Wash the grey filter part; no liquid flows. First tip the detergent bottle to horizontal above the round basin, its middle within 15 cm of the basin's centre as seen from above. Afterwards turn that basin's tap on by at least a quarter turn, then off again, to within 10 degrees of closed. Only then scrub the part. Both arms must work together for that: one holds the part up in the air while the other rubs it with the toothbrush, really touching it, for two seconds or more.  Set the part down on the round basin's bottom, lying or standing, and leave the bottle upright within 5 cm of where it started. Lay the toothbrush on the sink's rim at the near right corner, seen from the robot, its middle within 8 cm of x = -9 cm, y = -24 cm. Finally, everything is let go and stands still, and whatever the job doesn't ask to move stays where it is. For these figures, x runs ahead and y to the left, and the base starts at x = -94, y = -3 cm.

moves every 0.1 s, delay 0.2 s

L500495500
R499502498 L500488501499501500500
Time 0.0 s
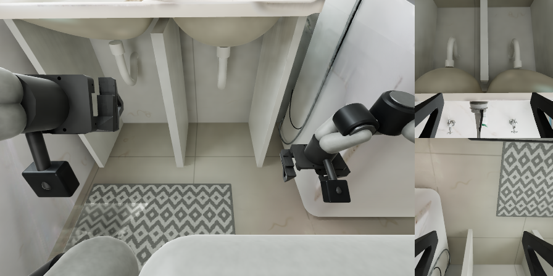C546 R559618322499600503400499499089e619563260 L454555316500561579400500500089e415569224

R499502498 L499475502498502501500
R500502498 L501465502498503501500e487478530
R499501498 L502455503497503501500e486471538
L501446504498504502500
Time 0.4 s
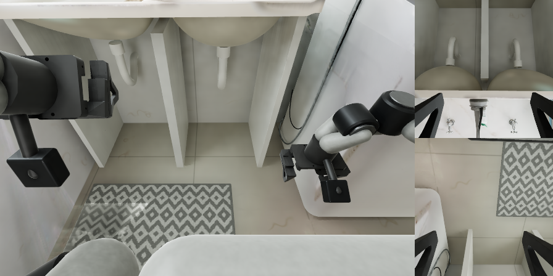C546 R559618322499600503400499499089e619563260 L453548317502563578400501501089e413564228

L502442504498504502500
L504448506501505500500
R499499498 L503470504498504501500
R499496499 L500485501495501503500
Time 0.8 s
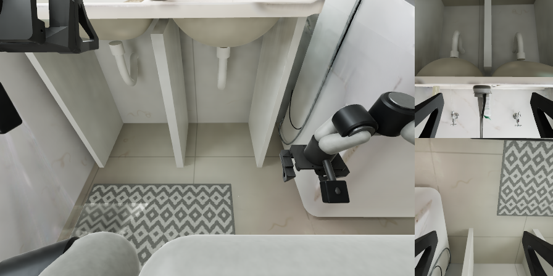C546 R559619322499600504400499499089e619563260 L453529318505564576400502505089e409552240

R499497500 L501471502499502501500
L499472501497501502500
R499503499 L500460503500502500500
R499503499 L500472502498502501500
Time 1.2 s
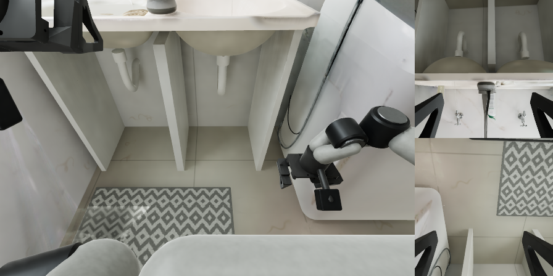C546 R561624324499600503400499499089e619567261 L456527321507567574400502508089e411548244

R499503499 L498478499497500502500
R500503499 L501470501499502501500
R499504498 L499472501499501501500
R499504498 L499480500497500502500
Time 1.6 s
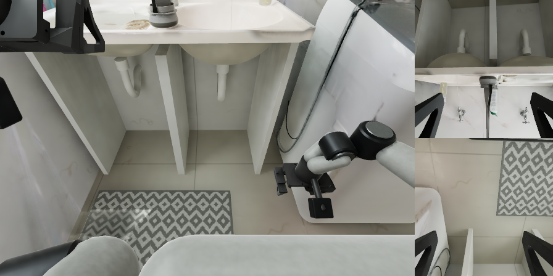C545 R556631325499600503400499499089e611572261 L452526322508568572401502510089e407545245

R499504498 L500471502498502501500
R500504499 L498473501497501501500
R500504498 L499461503500502500500
R499504498 L501470501499502502500
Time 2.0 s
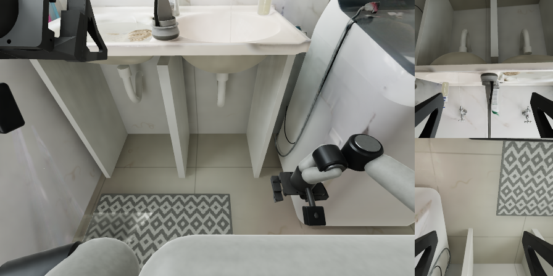C546 R560646320499600503400499499089e611584253 L455533317509570571401502511089e410551240

R499504498 L499479500497500503500
R500504498 L500470502499502501500
R500504498 L498472501497501502500
R500504499 L499461504500502499500
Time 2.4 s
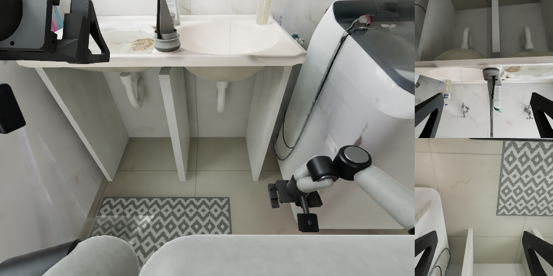C546 R558649324499600503400499499089e604584256 L453528321510571569401501513089e408543245

R500504499 L501471501499502501500
R501503499 L499479499497500503500
R500504498 L501471502499502501500
R500504498 L498472502498501501500
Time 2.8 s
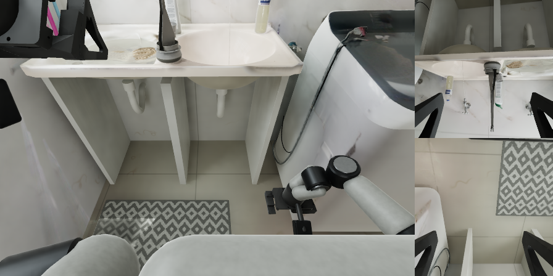C545 R557663326498600503400499499089e597593257 L452531324512573568401502515089e407546248

R500504497 L497481500497500502500
R500504498 L500476499496501503500
R499504498 L499463504500502500500
R498503497 L498470502497501502500
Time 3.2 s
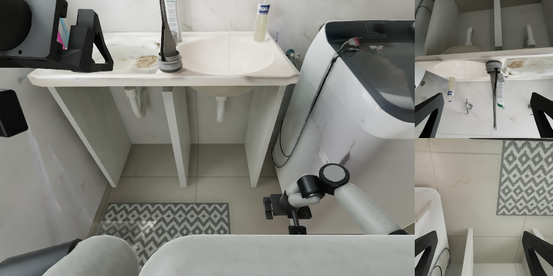C546 R559672322499600504400499499089e594597252 L455534319512575565401502516089e409546242

R499502499 L499476500497501502500
R501502501 L500480500497501503500
R501501503 L499484500
R500501503 L499492500
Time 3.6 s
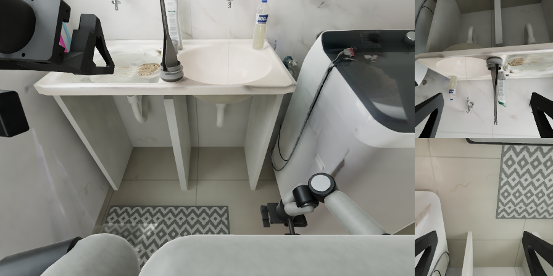C545 R559685319498600501400498499089e591602253 L455538320512576564401502517089e410549242

R500506501 L498498500
R501509498
R501507498
R500502500
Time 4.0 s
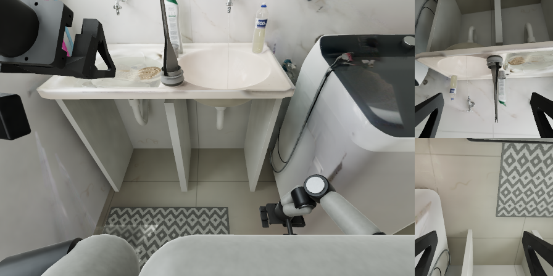C546 R557686321498600502400498499089e587599255 L453537320513576563402502517089e407546243

hold
hold
hold
hold
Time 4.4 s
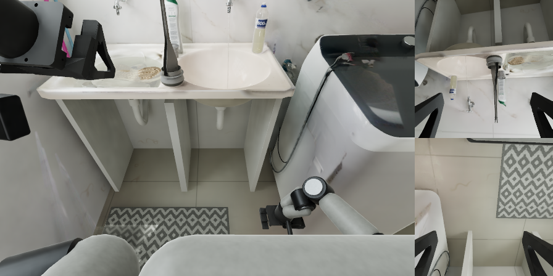C546 R557687321499600502400499499089e587600255 L452537320512576563402501518089e407546243

L500498500
L500498500
L500498500
L500499501e500498500
L499499503499499499500e500498501
L499501506e499497502
L499501509499498498500e499497504
L501502511498498496500e499496505
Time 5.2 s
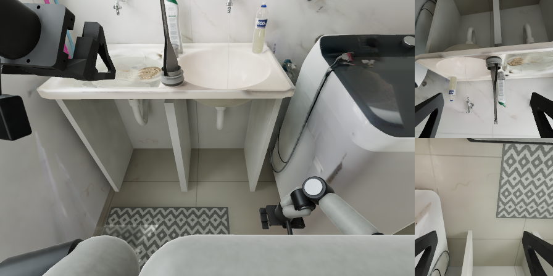C546 R557688321499600502400499499089e587599255 L452538321511577563401500517089e407546243

L502501513498497496500e499494506
L500502516497496496500e498493507
L501503518497496495500e498492509
L501502521498496495500e498492509
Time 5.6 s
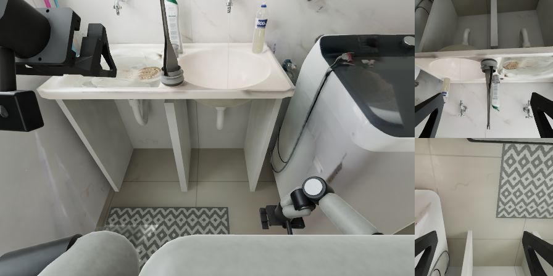C546 R557688321499600502400499499089e587599255 L450541326510579561401504511089e407545245

L501502523499496495500e498491509
L500502524499496495500e498490510
L500502526500495495500e498489510
L500501527501495494500e498488510
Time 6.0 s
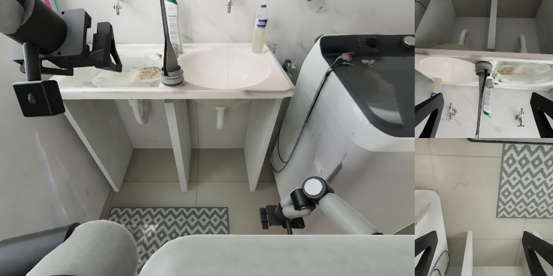C546 R557688321499600502400499499089e587599255 L448544335510581558401510504089e406543248

L500500528501496494500e498487510
L499499529502496495500e498486510
L499498530503496496500e498485510
L500497529505497496500e498485509
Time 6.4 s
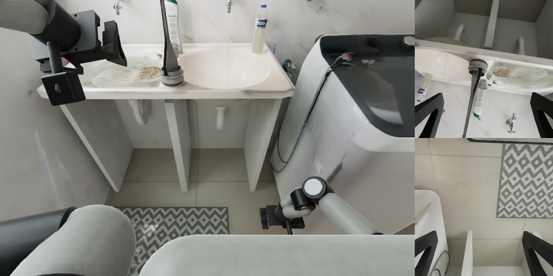C546 R557688321499600502400499499089e587599255 L446548347510581558401516495089e406540252

L500496529506497496500e498486508
L501495528507498496500e499485508
L501493528507499497500e499484507
L503493526508501498500e500482507
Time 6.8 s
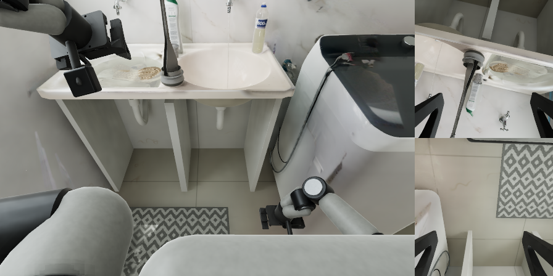C546 R557688321499600502400499499089e587599255 L444551359510577563403521490089e406535256

L503493524508502499500e500483506
L506492521509503499500e500484504
L508492519510504500500e500483503
L510491515510506500500e500483501
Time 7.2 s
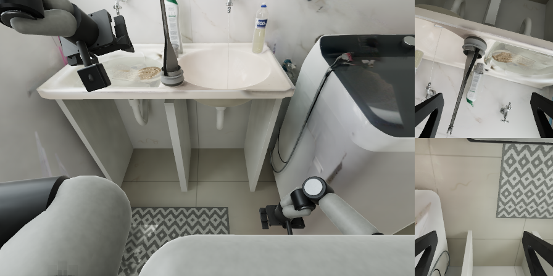C546 R557688321499600502400499499089e587599255 L444551369511571570403524492089e406529258

L514484513511508500500e501483500
L516480511512509500500e502483499
L517488506510510502500e503483498
L520490501509511502500e503484497
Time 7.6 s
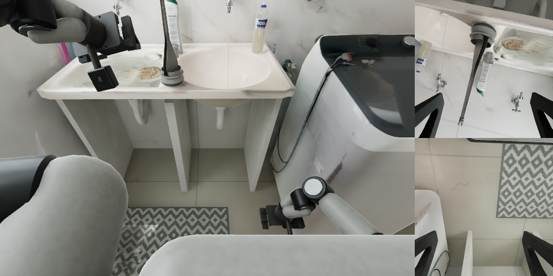C546 R557688321499600502400499499089e587599255 L447551375516562577403523502089e407524258

L522487499510513502500e504485496
L524484496510514502500e504486495
L525487493509514502500e505486494
L526490489508515502500e505487493
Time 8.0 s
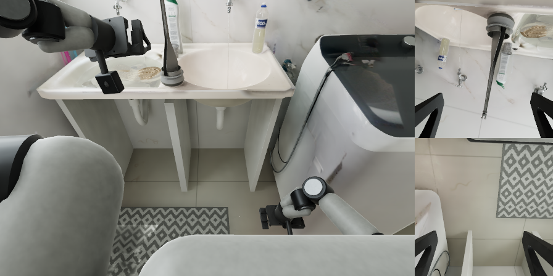C546 R557688321499600502400499499089e587599255 L453551376526554580404518519089e407518257

L526491486508515502500e506488492
L526491484507515502500e506489492
L528489483507515502500e506490492
L525492482506514502500e506491492
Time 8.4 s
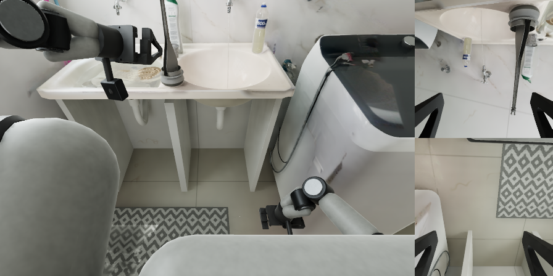C546 R557688321499600502400499499089e587599255 L462551371540548578409512539089e409514255

L522497480504514502500e506493492
L521495481504513501500e507493492
L520492482504512501500e507493492
L518496482503511501500e507495493
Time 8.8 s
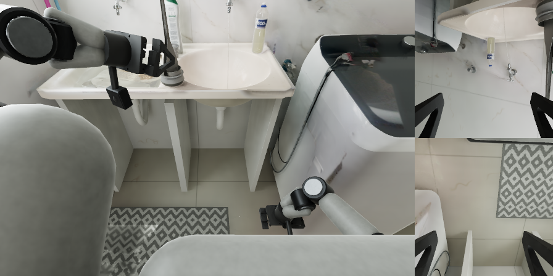C546 R557688321499600502400499499089e587599255 L471551364552544573417506556089e409511253

L514497485503509501500e506495493
L513494487503508500500e506496494
L510495489501506500500e506497495
L507494494501504500500e505498496
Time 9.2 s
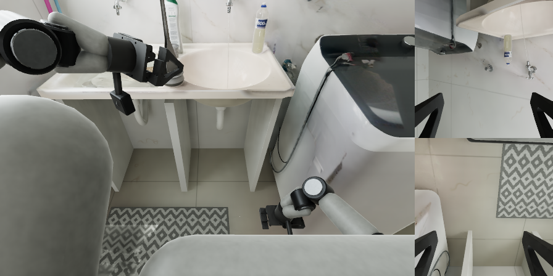C546 R557688321499600502400499499089e587599255 L477552357560543567425502566089e410510252

L504491498502503499500e505498498
L502494499e505497498
L502493499
L505489500
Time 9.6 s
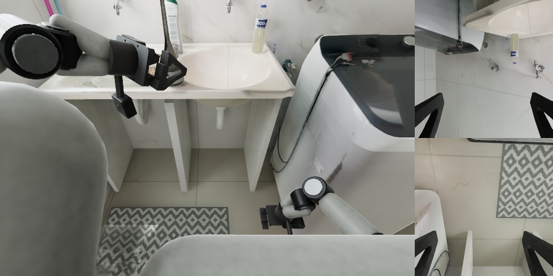C546 R557688321499600502400499499089e587599255 L478552355562543566427502568089e411510251

L504491500
L502498498
hold
hold
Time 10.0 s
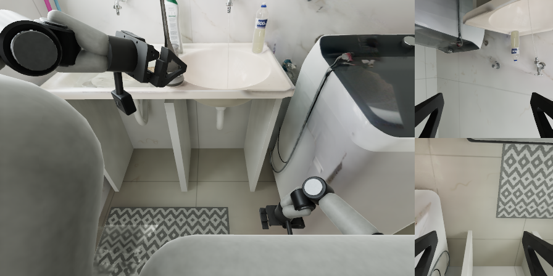C546 R557688321499600502400499499089e587599255 L479550356563542566428500569089e411510251

L500496501
L500497501
hold
hold
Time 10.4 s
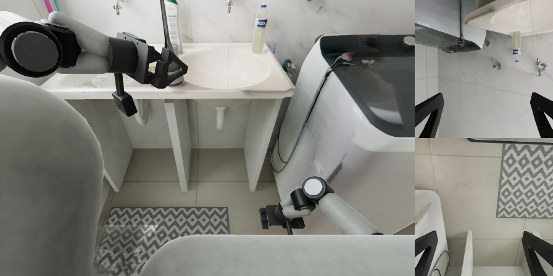C546 R557688321499600502400499499089e587599255 L479550355564542565428501570089e411510251

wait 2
R501496506502500499500e501497502
R503487521506500498500e506492508
R507471543512499496500e513484517
R512453565518500494500e520476524
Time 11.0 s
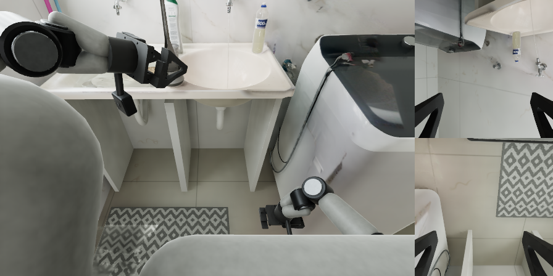C546 R557687322499600504400499499089e588598256 L479550355564542565428501570089e411510251

R514436580524500492500e524467529
R514422583526500492500e527458531
R515410579527501492500e529450530
R517399575529503491500e529442528
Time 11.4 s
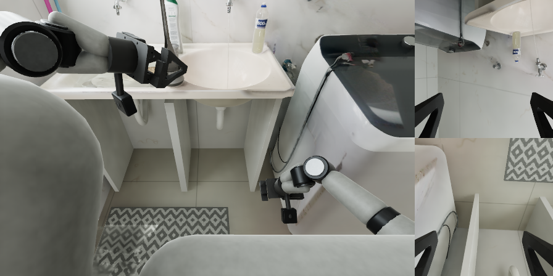C546 R559669347505595529400506499089e595589265 L479550355564542565428501570089e411510251

R517391565528505492500e527435523
R518388552527506494500e524430516
R520386541526508495500e521428508
R522390527524510496500e516429500
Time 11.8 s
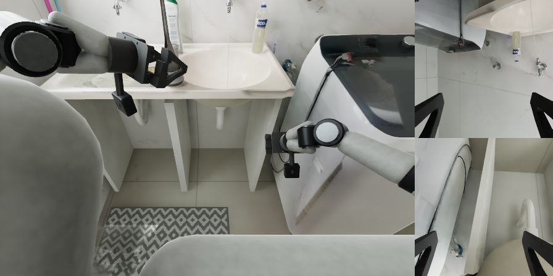C546 R564630375516576563401513509089e606567274 L479550355564542565428501570089e411510251

R523395516522511497500e512432493
R525403506520511499500e509437486
R525413498518511500500e506444482
R523426493515511501500e503453480
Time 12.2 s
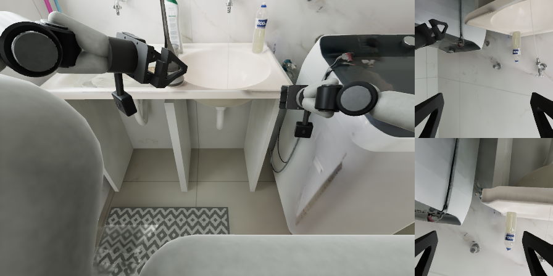C546 R572589385528552581404510526089e612540275 L479550355564542565428501570089e411510251

R519441490512510501500e501463482
R515455491509508501500e501473485
R508473493505505501500e500484490
R503488496e500493495
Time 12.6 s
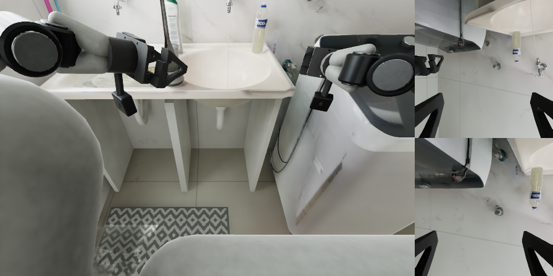C546 R580562383538536585409502541089e613524268 L479550355564542565428501570089e411510251

R499497497
R499499497
R500499497
R500499498
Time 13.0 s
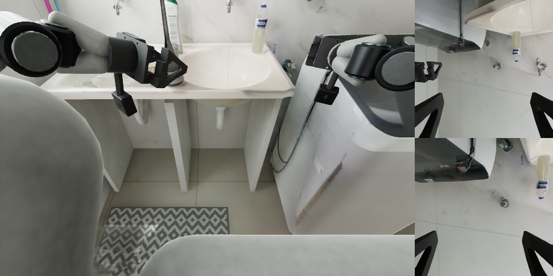C546 R582558382541533585410500543089e613521266 L479550355564542565428501570089e411510251

hold
hold
hold
hold
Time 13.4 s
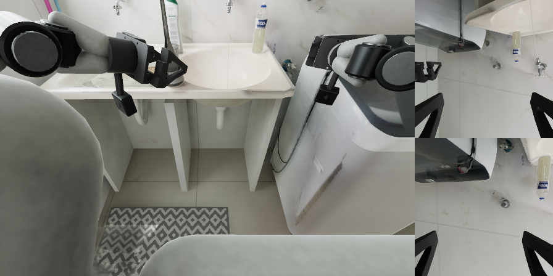C546 R582558381541533585410500544089e613520266 L479550355564542565428501570089e411510251

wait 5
B505500503
B510499505
B515499506
B518499507
B519499507
B519499507
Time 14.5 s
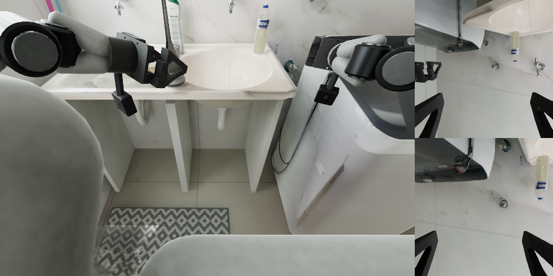C546 R583559384541533585410500544089e615522269 L480552358564542565428501570089e412511254

B519499508
B519499508
B519498507
B519498507
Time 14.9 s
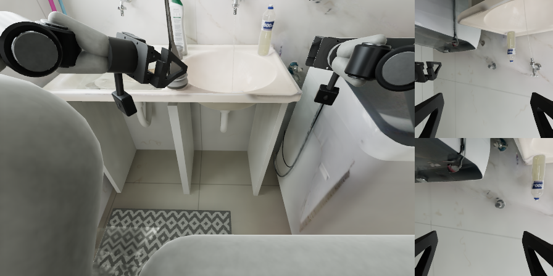C545 R584559380542533584410500544089e615522264 L481552355564542564429501570089e412511251

B519498507
B519498507
B519498507
B519498507
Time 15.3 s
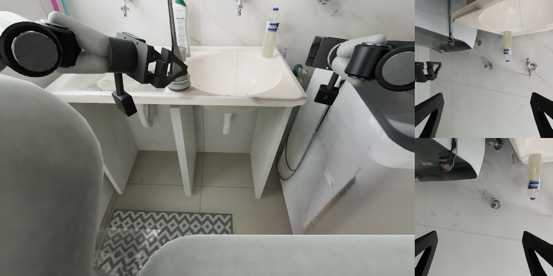C546 R582562381541533585410500544089e613524265 L479554355564542565428501570089e411514251

B519498507
B519498507
B519498507
B519498508
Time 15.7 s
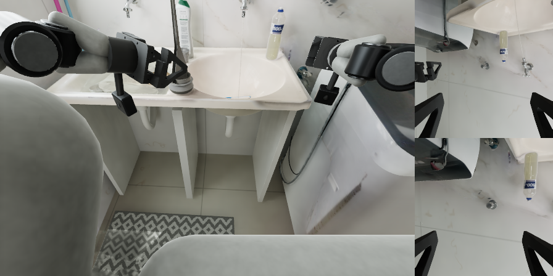C545 R588558386540533585410500543089e620521271 L485551359563542566428501569089e418510254

B519498507
B519499507
B519499507
B519499507
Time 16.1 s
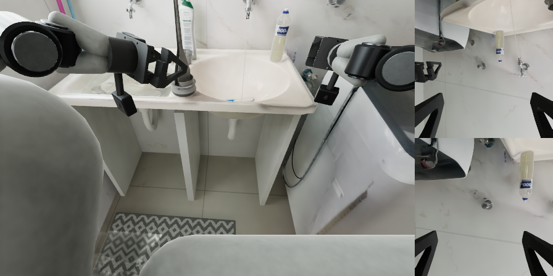C545 R583559384541533585410500543089e615522269 L481552358563542565428501569089e413511253

B519499508
B519499507
B519499507
B519499507
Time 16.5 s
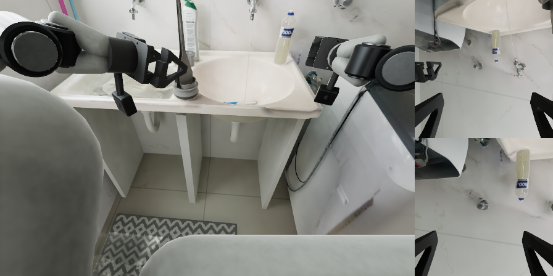C546 R586563382540533585410500543089e619525267 L484555355563542566427501569089e417515250

B519500507
B519500507
B519500507
B519500508
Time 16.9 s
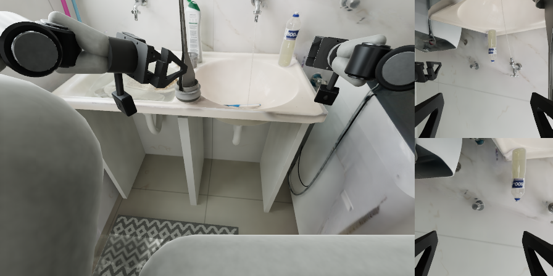C545 R586557383541533585410500544089e617520268 L483550357564542565428501570089e415509253

B519500508
B519501507
B519501507
B519501507
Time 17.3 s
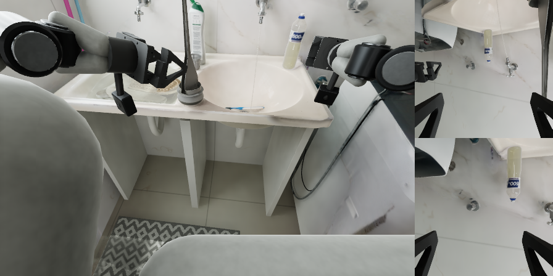C546 R582560380541533585410500544089e614522265 L480552354563542565428501569089e412512250

B519500507
B519500507
B519500507
B519501507
